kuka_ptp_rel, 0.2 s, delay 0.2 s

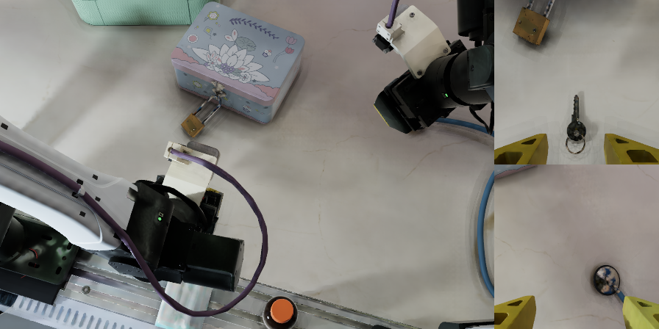R joints 20 80 60 -42 -8 -36, 313 -170 146, 39 29 -87, 81 -56 17, 53. L joints -85 94 40 -32 -46 -80, 142 74 33, 72 2 -70, -3 -100 -6, 33. Camera -92 -70 701, 40 11 -91, 28 -96 0

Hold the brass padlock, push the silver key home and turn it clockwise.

R: GRIP(52.1)
L: PTP_REL {A1 0.06, A2 1.23, A3 -0.53, A4 1.89, A5 0.02, A6 0.16}
L: GRIP(31.6)
